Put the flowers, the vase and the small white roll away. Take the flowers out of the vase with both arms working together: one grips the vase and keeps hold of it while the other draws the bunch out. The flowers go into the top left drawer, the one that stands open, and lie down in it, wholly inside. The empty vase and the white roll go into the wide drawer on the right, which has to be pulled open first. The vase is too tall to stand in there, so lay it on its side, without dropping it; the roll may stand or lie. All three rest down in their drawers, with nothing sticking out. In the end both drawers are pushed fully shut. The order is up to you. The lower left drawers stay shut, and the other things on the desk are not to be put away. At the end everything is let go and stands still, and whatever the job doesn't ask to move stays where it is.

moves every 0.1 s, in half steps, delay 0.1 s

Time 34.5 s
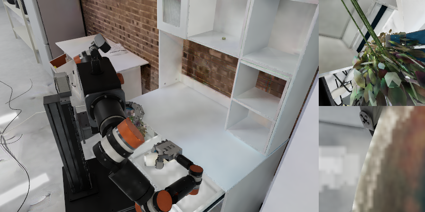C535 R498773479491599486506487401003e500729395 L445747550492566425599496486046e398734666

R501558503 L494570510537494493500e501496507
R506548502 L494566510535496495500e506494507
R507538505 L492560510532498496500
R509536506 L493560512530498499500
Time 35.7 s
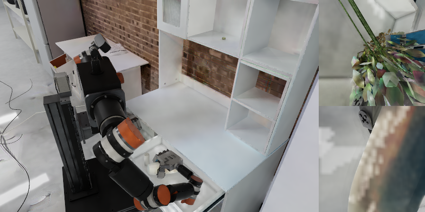C535 R500790481490599486506487401011e500733404 L440785558493597477599504486046e398733668

R500500500500500500508 L492542510514502508500
R500500500500500500511 L494540510512502507500e521494496
R500500500500500500508 L494538510510502508500e524494494
R500498500500500500512 L494536510511502509500
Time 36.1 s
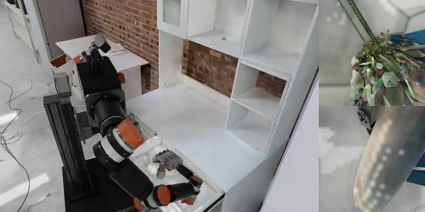C535 R500790481490599486506487401026e500733404 L438795560486598488598512485046e401733667

R500496500500500500510 L494534510510502508500
R500492500500500500515 L497522507507502505500
R500490500500500500512 L499514504
R500492500500500500518 L499506502502500501527
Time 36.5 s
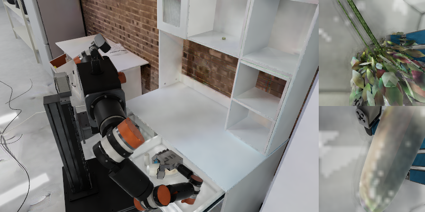C535 R500788481490599486506487401044e500733403 L437801562482598493597517485046e403732667

R500492500500500500514 L500502500502500501527
R503490499500500500520 L500500500500500500528
R503490499500500500516 L500500500500500500520e513496499
R500486500500500500521 L500500500500500500530e516496498
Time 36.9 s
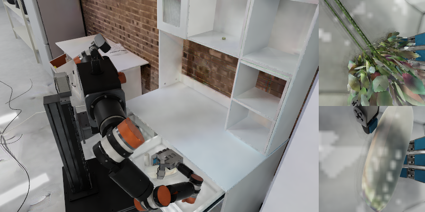C535 R500787481490598486506487401071e500733402 L437801562481598494597518485088e403732666

R500484500500500500516 L500500500500500500523
R500480500500500500507 L500494500500500500509
R500478500 L500486500
R502458501 L504470500
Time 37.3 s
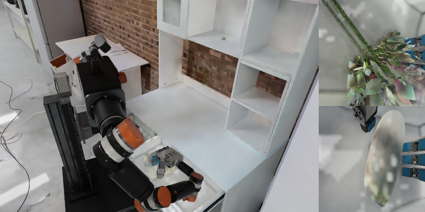C535 R500783481490598486506486401085e501732401 L437800562482598494597517485110e405731667

R503438499 L505456498
R503426497 L509444495
R501416496 L513438494e551468503
R502416494 L516440492e558466495
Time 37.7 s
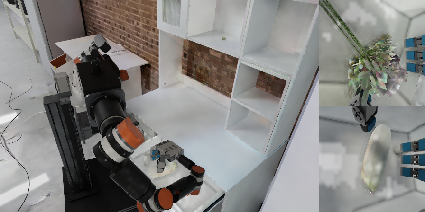C535 R500768480489598486506486401085e502729396 L438789561482598494597517485110e409728668

R503418493 L518442488
R500442494 L514460493
R501466496 L508478497
R501484498 L503492499
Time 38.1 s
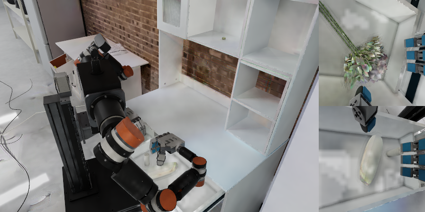C535 R500753479490598486506486401085e505725393 L442778559481598493597518485111e420721667

R500496500
L499504504
L499504504
L499504504
